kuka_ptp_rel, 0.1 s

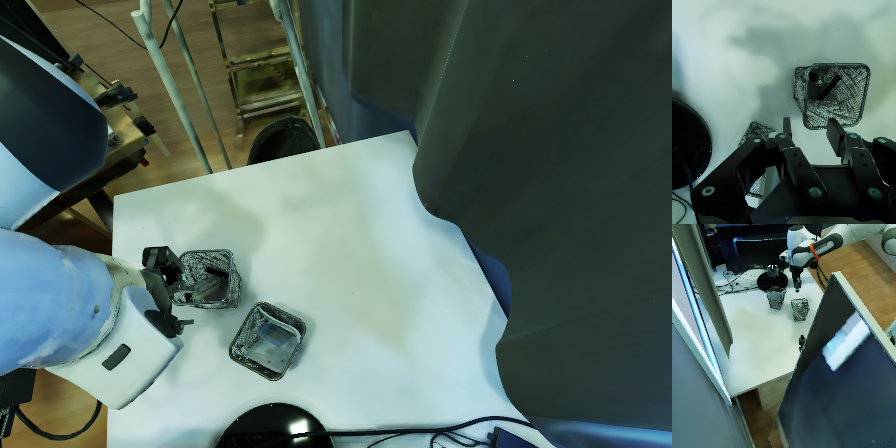R joints 17 29 -3 -104 13 127 -44, 589 183 182, -15 13 -98, -76 62 20, 41. Camera 801 272 628, -32 31 -89, 69 73 1

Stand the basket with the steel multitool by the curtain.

PTP_REL {A1 0.09, A2 0.22, A3 -0.05, A4 0.04, A5 0.06, A6 0.11, A7 -0.01}
GRIP(40.3)
